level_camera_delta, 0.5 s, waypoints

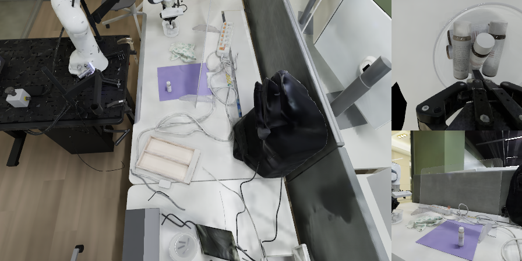R -170 1043 1370, -3 98 18, -98 1 -22, 0. Camera 1092, 1 89 46, 100 -1 0

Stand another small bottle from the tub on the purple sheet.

R502458489496501500499
